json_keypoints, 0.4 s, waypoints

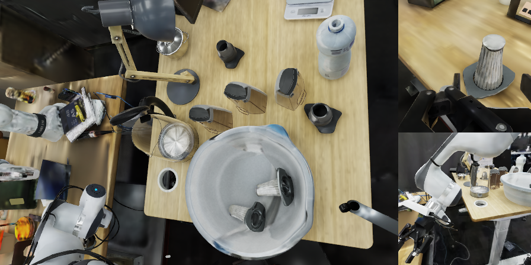R 513 560 9, -25 85 -46, 96 28 0, 77. Camera 295 -407 869, 36 30 -88, -39 -82 -43
{"arm": {"points": [543.7, 457.3, 64.3, 467.0, 546.1, 9.7, 559.9, 573.3, 9.3]}}

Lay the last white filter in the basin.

{"arm": {"points": [534.3, 532.0, 31.5, 458.5, 622.8, -21.1, 552.0, 648.8, -21.5]}}
